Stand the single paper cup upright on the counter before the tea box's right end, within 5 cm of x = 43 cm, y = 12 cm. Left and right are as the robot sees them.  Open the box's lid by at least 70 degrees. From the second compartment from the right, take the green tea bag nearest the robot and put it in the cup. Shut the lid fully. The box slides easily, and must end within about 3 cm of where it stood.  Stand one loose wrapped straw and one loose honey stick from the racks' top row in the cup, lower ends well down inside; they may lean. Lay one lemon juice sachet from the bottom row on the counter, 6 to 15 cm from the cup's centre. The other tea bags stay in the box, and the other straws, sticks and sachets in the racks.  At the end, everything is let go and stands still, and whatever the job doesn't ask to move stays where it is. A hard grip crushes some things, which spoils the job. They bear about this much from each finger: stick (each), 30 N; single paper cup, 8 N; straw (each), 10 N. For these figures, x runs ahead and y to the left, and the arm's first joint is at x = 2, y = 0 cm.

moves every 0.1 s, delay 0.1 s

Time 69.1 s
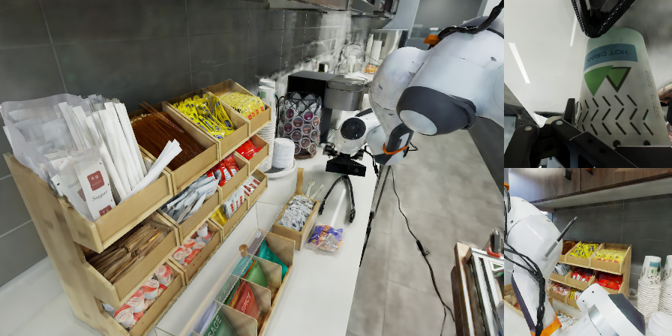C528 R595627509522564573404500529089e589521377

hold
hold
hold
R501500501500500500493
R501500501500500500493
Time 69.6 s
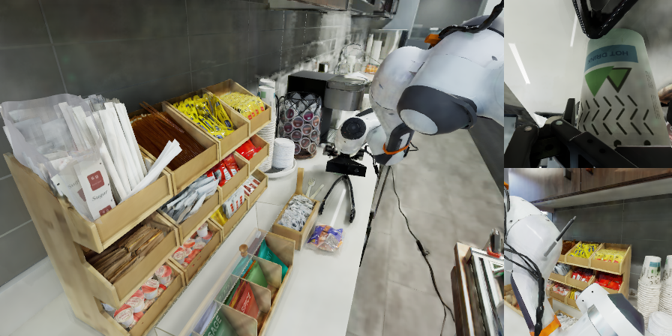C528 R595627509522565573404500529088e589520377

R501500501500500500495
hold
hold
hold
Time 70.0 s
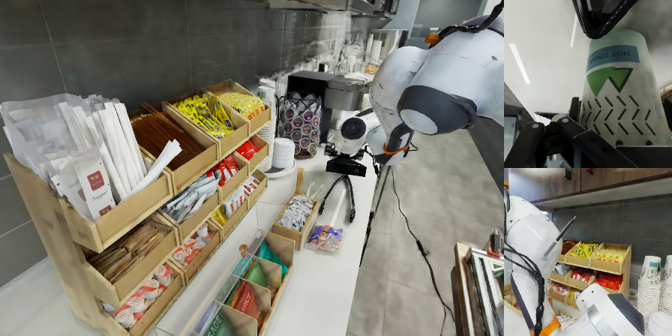C528 R595627509522565573404500529081e590520377

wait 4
R500476501
R500453500
R497435491
R495427479499499501500
R490446462
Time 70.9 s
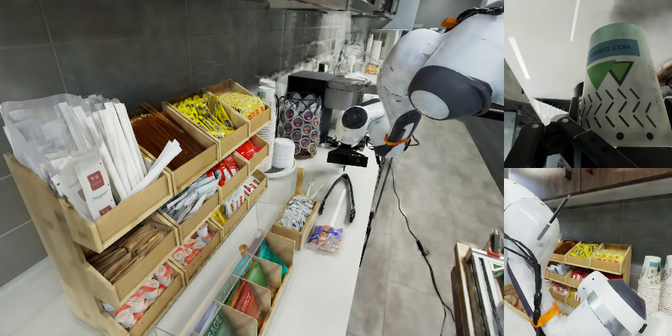C528 R595614510523563574404500529081e594512374

R487469448498498500500
R486488441
R490498454
R491501457500500500500
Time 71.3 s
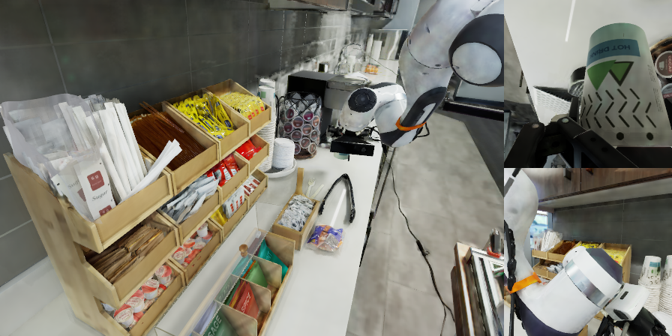C528 R591603499520564574403501525081e600499365

R491499459
R490497456501500501500
R491496465
R490495464501500502500
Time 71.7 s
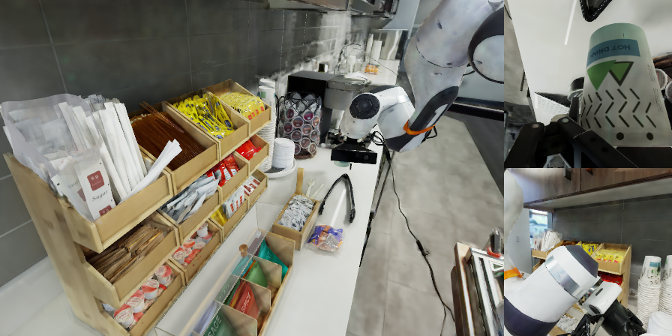C528 R588604486519565573403502523081e600496355

R490495462
R488494458502500502500
R490494466
R489494465502500502500
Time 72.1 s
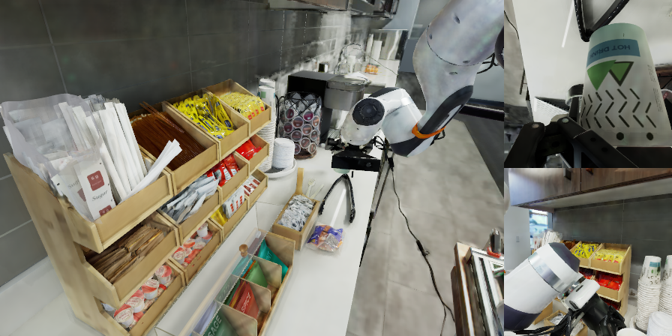C528 R584605474518566573402502521081e601493347

R489493464
R487492459502500502500
R489492468502500502500e513490473
R488493466502500502500e515490473
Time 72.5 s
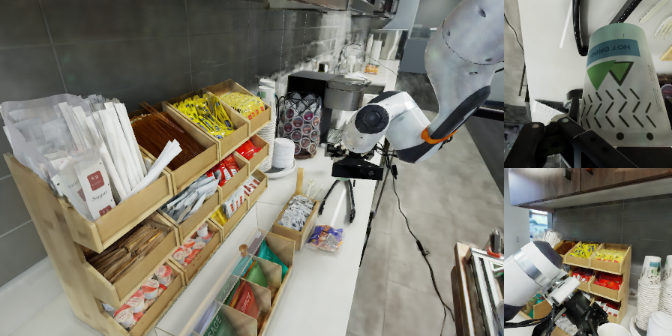C528 R581605463516565574402503519081e604490339

R489493465502500502500
R487492461503500503500
R488492469502501503500
R487492468502501503500
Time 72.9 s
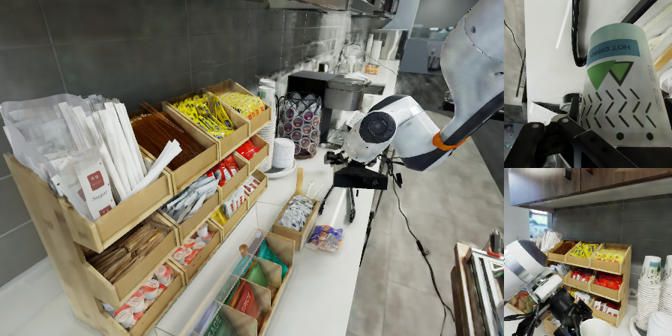C528 R578606451515565574401504516081e607488331

R486491467502501504500
R485491462502501504500
R487491470502502504500
R486492468502502504500
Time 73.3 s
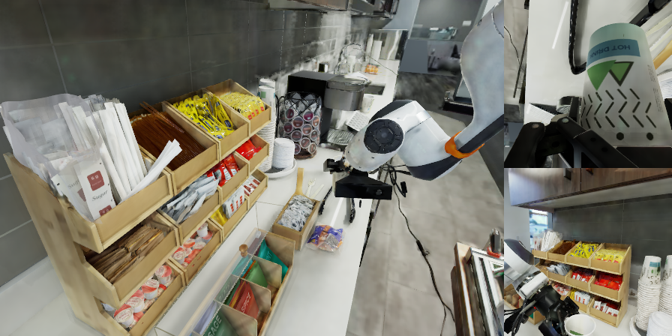C528 R574606440513565575401504514081e613486324

R485491467502502504500
R483491462502501504500
R486491471502501504500
R485491470502501504500
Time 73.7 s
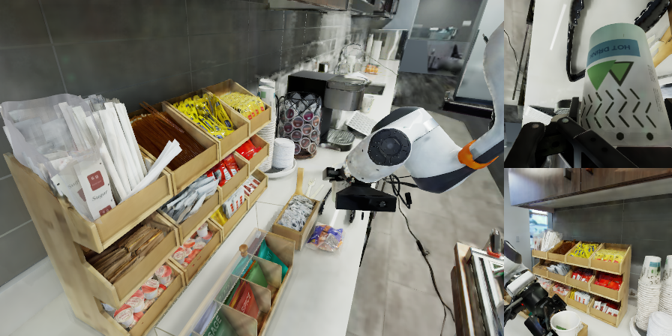C528 R571606428511565575401504512081e618484319

R485490468502501504500
R482489463502501504500e521499477
R484489471502501504500e517500481
R483489470502501503500
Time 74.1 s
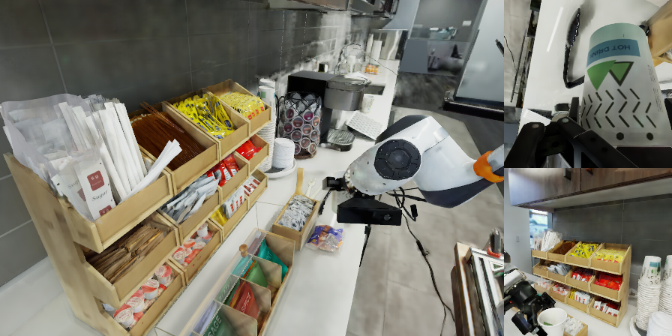C528 R568607416510566575401503510081e623484314

R483487470503500503500
R480487465503500503500
R482487472502500503500
R482487470502500503500
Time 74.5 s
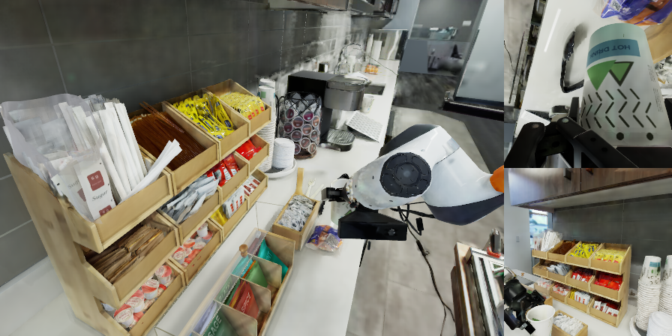C528 R565607405508565575400503508081e628483310

R481488468502500503500
R479489463501500504500
R481489470501501504500
R480489468501501504500e512502488
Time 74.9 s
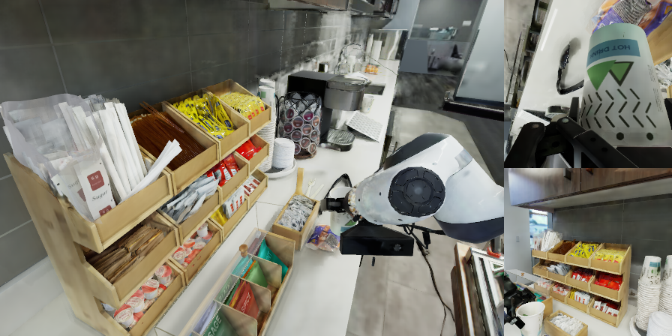C528 R562607395507565576400503506081e632483307

R478489465501501504500e511503488
R475489459502500504500
R476487467502500504500
R475486466502500504500
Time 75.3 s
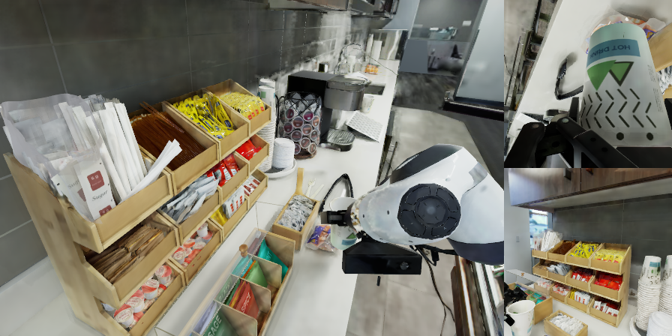C528 R559608384506565575400504504081e636484304

R475486464502501504500
R473487458502500504500
R476488465501501505500
R477495464501501505500
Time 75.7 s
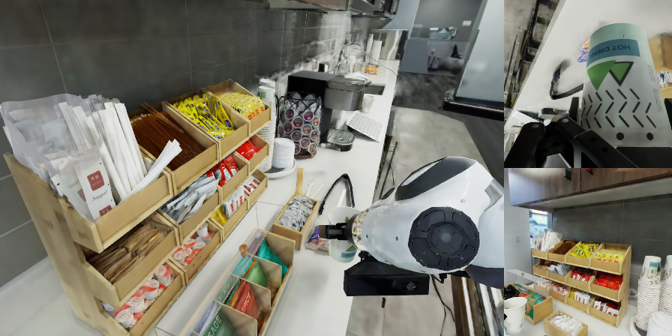C528 R555608373504564576400505501081e637484302

R477502463500502505500
R478505464500502505500e492509486
R480514475500503506500e484515481
R482518488501504506500
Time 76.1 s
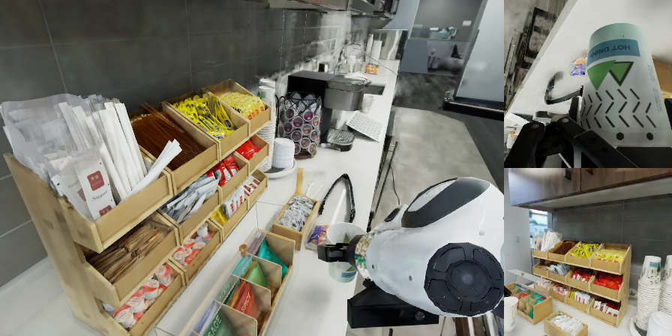C528 R553611362502565576400505498081e636485300

R484520499502504506500
R483514503503503506500
R482512504503503507500
R482511503502502507500
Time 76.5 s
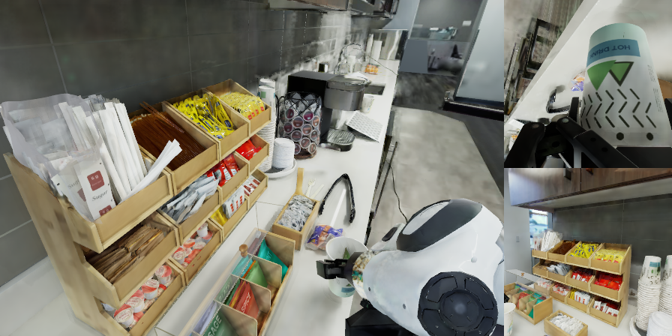C528 R553618359504565575400506500081e632488297

R482511502502502507500
R482510503502502507500
R482508503502502507500
R482507503502502507500
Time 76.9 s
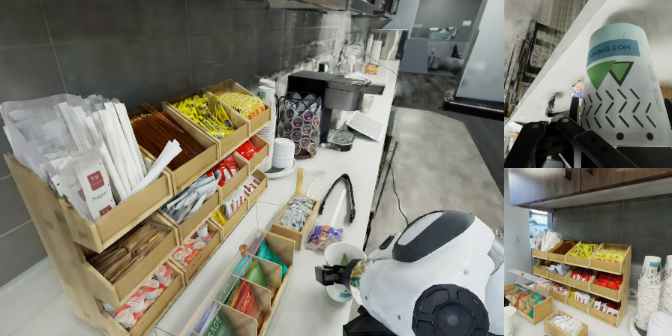C528 R553622359504565576400506500081e629491295

R483507502502502507500
R483508502502502507500
R483507502502502507500
R483504503502502506500
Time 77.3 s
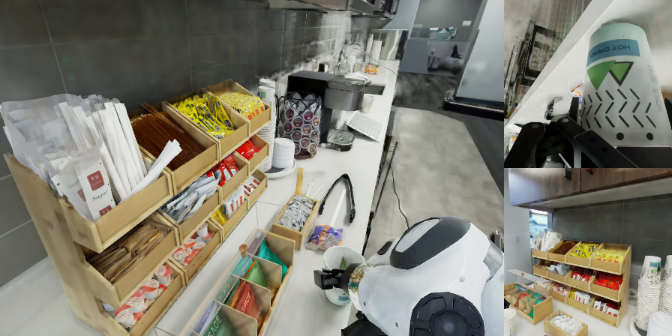C528 R553625359503565576400506500081e627493293

R483501503502502506500
R483500502501502506500
R484499502501502506500
R484499502501502506500
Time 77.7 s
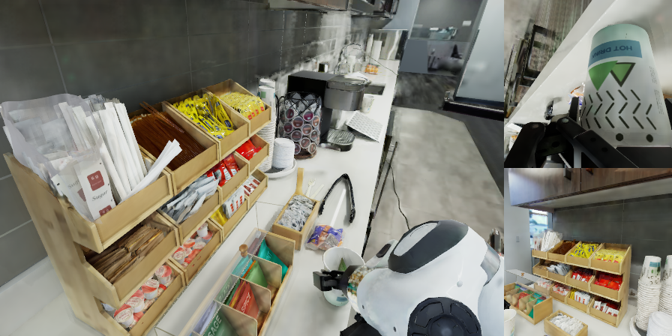C528 R552626359503565576400505500081e626494292

R487499502501502505500
R491500502502501504500
R495500501
hold
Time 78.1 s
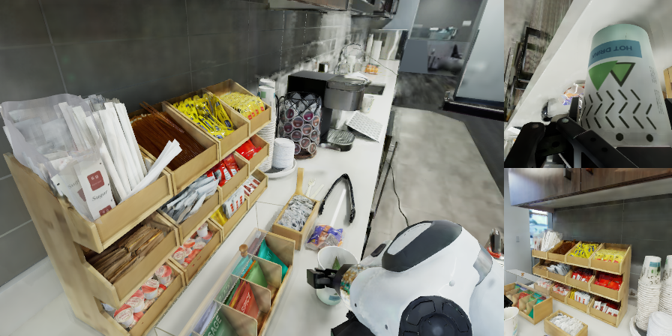C528 R548626360502564576400501501081e625496290

hold
hold
R502499499
R502499499
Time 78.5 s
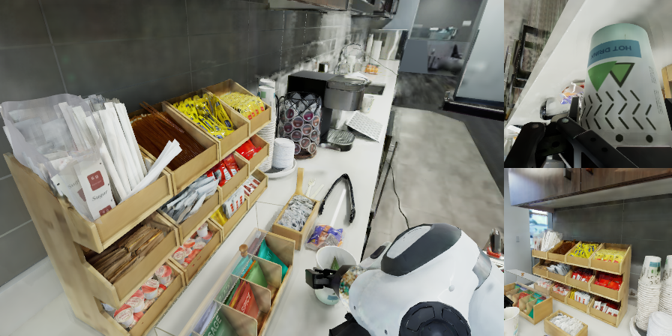C528 R548626360501563577400500501081e625497289

R502499499
R502499499
R502499499
R502499499
R502499499
R502499499
R502499499
R502499499
R502500499
R502500499
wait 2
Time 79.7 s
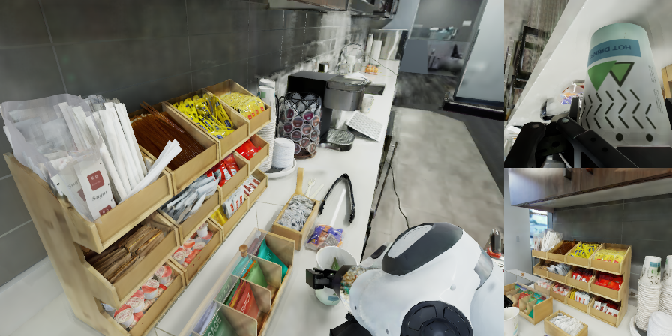C528 R548626360501564577400500501081e626497289

hold
hold
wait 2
R500500501500500499507
R500500501500500499507
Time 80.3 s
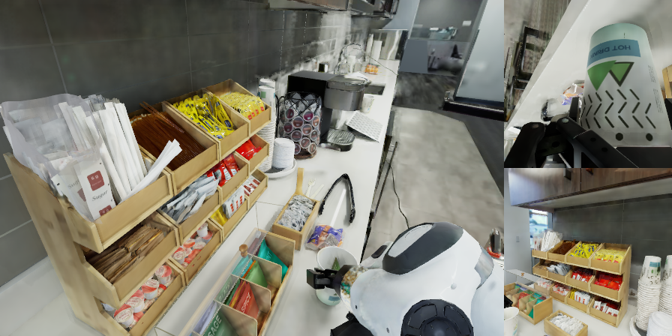C528 R548626360501564577400500502082e626496289

R500500501500500499505
hold
hold
hold
hold
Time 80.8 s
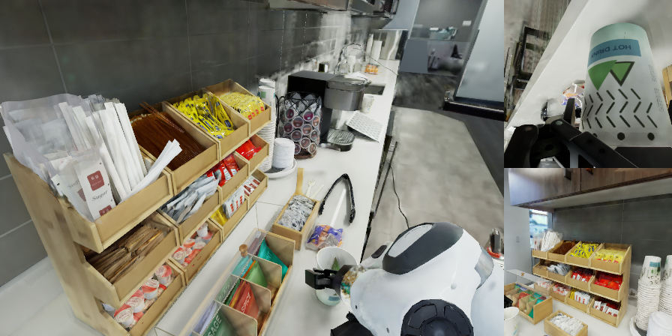C528 R548626360501564577400500501089e626496290

hold
hold
hold
hold
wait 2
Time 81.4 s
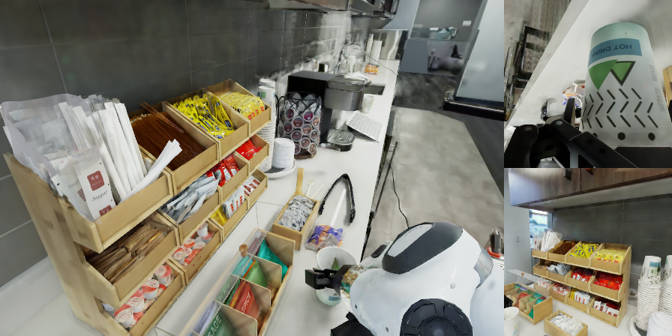C528 R549626360501564577400500501089e626496290

hold
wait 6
R499493486
R499486473
R499483465
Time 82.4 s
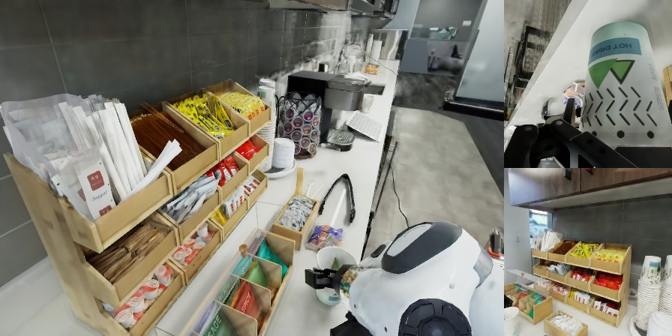C528 R548625359502564577400501502089e626496290

R500469460
R502457461
R503446466
R504440470
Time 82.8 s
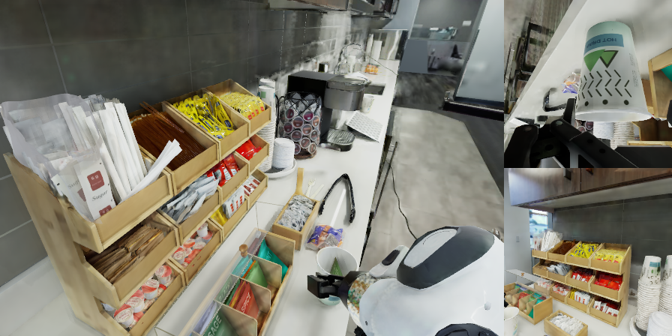C528 R547615349502563578400501501089e632491294

R505438478497500501460
R504437485497500500460
R504458490497499500460
R503479492497499500465
